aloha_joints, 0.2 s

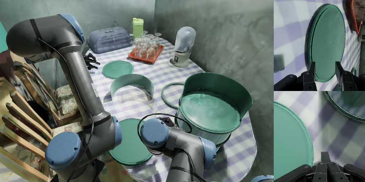R joints 1 -89 -136 -47 70 96, 213 42 57, 35 -3 -94, -8 -100 0, 0. L joints -32 -133 -81 -83 38 32, 625 673 66, 52 -66 -55, 34 -43 83, 35. Camera -114 -7 703, 66 32 -68, 44 -90 0
[-0.565, -2.320, -1.408, -1.453, 0.665, 0.556, 0.40, 0.024, -1.560, -2.372, -0.822, 1.218, 1.673, 0.00]

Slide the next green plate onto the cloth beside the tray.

[-0.510, -2.223, -1.440, -1.593, 0.702, 0.652, 0.40, 0.024, -1.560, -2.372, -0.822, 1.218, 1.673, 0.00]
